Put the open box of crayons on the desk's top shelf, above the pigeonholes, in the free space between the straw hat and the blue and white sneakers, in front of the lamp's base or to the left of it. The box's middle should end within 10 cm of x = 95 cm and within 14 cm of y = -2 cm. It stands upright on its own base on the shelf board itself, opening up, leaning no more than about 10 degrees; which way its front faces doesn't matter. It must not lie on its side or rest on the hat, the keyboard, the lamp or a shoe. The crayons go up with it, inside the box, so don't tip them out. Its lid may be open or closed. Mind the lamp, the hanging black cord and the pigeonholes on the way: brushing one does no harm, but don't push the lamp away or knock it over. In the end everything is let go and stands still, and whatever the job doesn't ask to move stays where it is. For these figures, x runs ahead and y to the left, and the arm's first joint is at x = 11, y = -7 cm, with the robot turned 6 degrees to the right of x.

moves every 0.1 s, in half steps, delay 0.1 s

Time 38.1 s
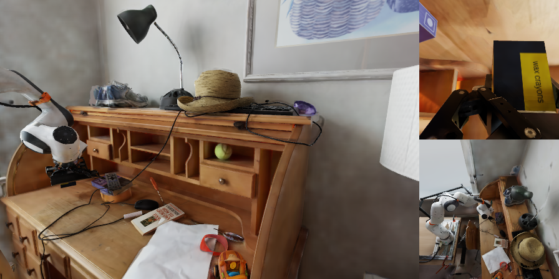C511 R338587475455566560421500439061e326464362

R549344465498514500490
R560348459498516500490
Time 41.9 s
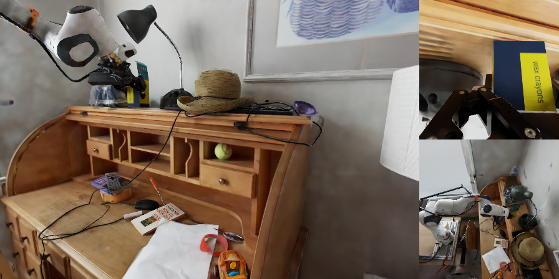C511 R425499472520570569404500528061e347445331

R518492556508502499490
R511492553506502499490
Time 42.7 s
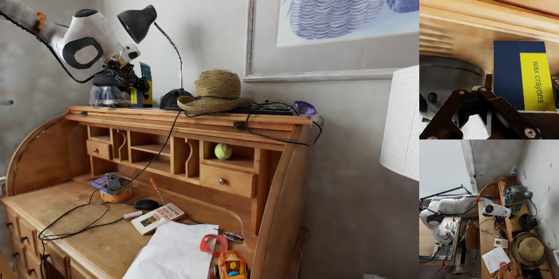C511 R427500476521569570405499530061e348447335

R503490520
R503492508
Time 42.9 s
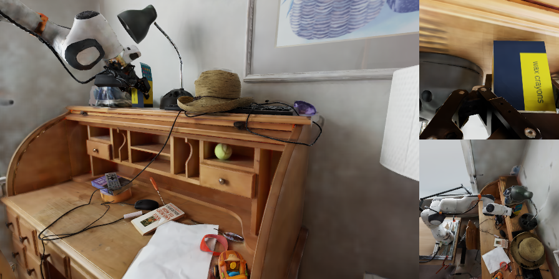C511 R427500479521568570404499529061e348448338

R504492499
R501496494
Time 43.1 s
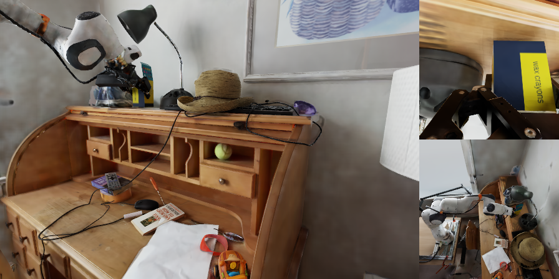C511 R427499480521568570404500530061e348448339

R499498494
R495500495
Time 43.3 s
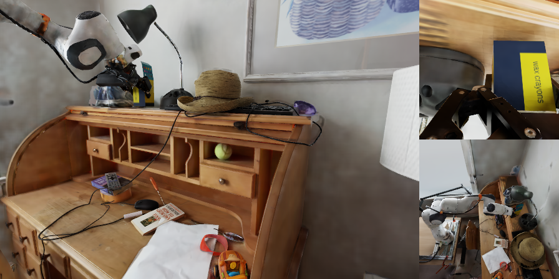C511 R428499480522567571404500530061e348448339

R495500495
R495500495
R495500495
R495500495
R495506495
R495512495
R497516494
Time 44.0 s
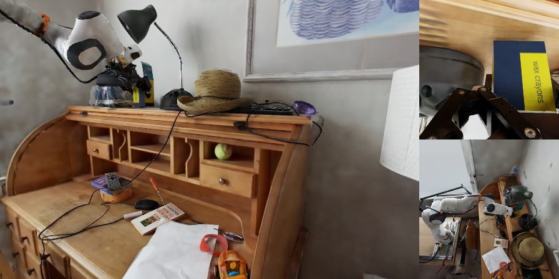C511 R428499480522567571404500530061e348448339

R497520494
R499522494
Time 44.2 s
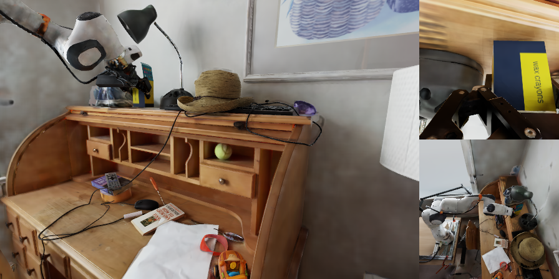C511 R427499480521568571404499529061e348448339

R499520496
R499522496
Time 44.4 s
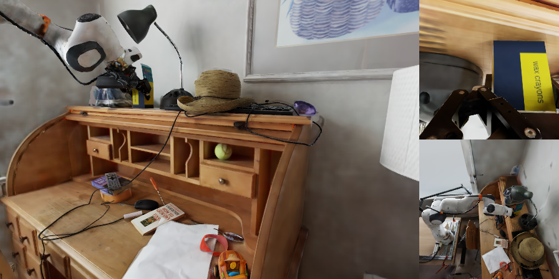C511 R427501480521568571404499529061e348448339

R502524498
R501528496
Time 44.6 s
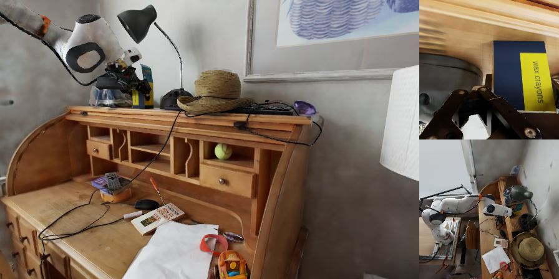C511 R427501480521567571404499529061e348448339

R501534496
R501540496
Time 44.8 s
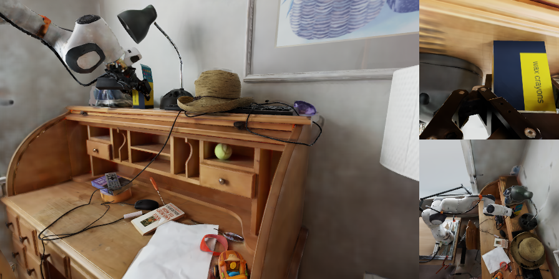C511 R427501480521567572404499529061e348449339

R501544496
R499550494
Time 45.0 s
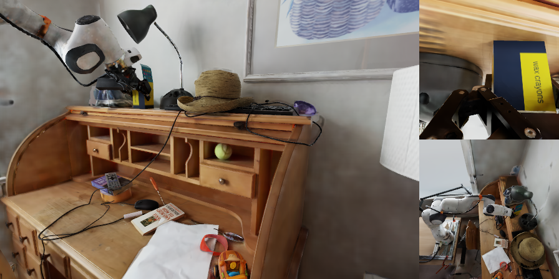C511 R427501480521566572404499529061e348449339

R499556494
R500500500500500500490
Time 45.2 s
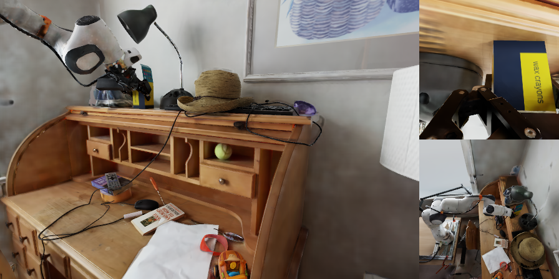C511 R427501480521565573404499529061e348449339

hold
hold
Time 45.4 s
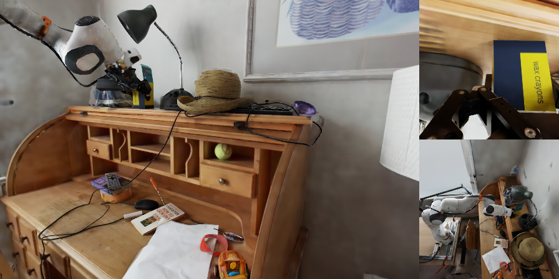C511 R427501480521565573404499529061e348449339

hold
R500500500500500500523
R500500500500500500523
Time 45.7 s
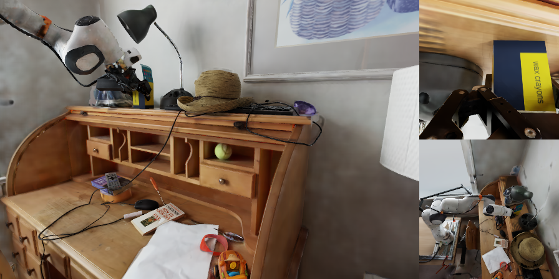C511 R427501480521565573404499529061e348449339

R500500500500500500523
R500502500500500500517
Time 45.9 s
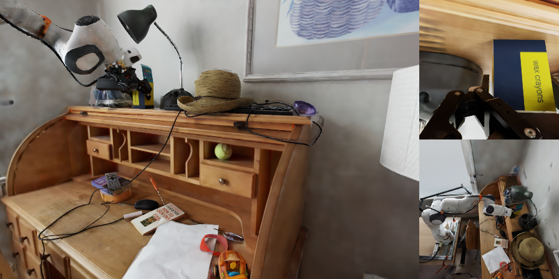C511 R427501480521565573404499529072e348448339

R500506500498500500508
R500508500
